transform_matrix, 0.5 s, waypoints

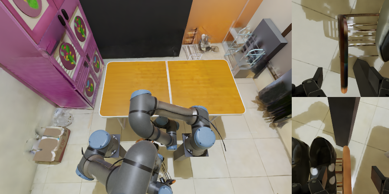R 94 67 -138, -20 49 -85, 93 38 0, 69. L -265 -99 -148, 5 -11 -99, 92 38 0, 71. Camera -194 23 1073, 49 1 -87, -1 -100 -2
right matrix: -0.322 0.925 -0.201 0.094 0.784 0.379 0.491 0.067 0.530 0.001 -0.848 -0.138; gripper: 0.069
left matrix: -0.379 0.924 0.048 -0.265 0.918 0.382 -0.107 -0.099 -0.117 0.004 -0.993 -0.148; gripper: 0.071

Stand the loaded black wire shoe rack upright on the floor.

right matrix: -0.322 0.925 -0.200 0.094 0.785 0.379 0.491 0.066 0.530 0.001 -0.848 -0.111; gripper: 0.070
left matrix: -0.378 0.924 0.047 -0.265 0.918 0.381 -0.107 -0.098 -0.117 0.003 -0.993 -0.121; gripper: 0.070
